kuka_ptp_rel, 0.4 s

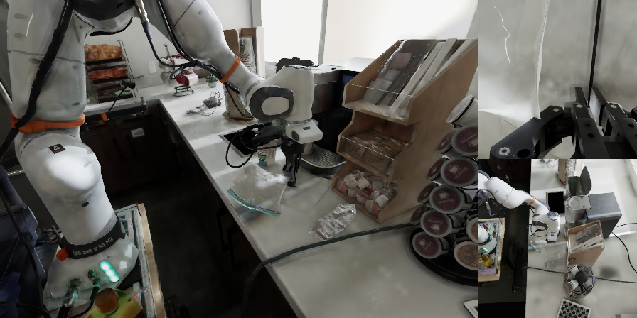R joints 22 18 -28 -124 12 139 37, 554 -62 26, -3 -1 -100, 80 61 -3, 14. Camera 169 -551 464, 35 80 -49, 89 -44 -9

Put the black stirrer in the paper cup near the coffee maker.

PTP_REL {A1 -0.07, A2 0.00, A3 0.11, A4 -0.06, A5 -0.04, A6 0.00, A7 -0.06}
GRIP(14.5)
